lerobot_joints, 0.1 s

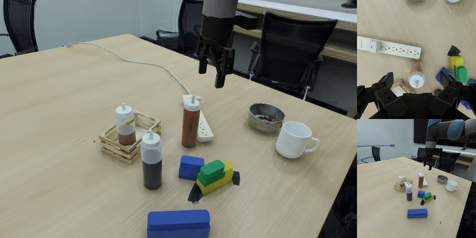R joints -171 -70 93 -113 -90 114, 576 232 221, 0 0 -100, -97 25 0, 85. Camera 194 640 473, 64 -51 -58, -60 -80 4
{"j1.pos": -170.6, "j2.pos": -69.9, "j3.pos": 93.3, "j4.pos": -113.3, "j5.pos": -89.9, "j6.pos": 114.0, "grip.pos": 100}

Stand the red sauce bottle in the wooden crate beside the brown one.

{"j1.pos": -168.3, "j2.pos": -66.7, "j3.pos": 91.9, "j4.pos": -115.0, "j5.pos": -89.8, "j6.pos": 120.7, "grip.pos": 100}
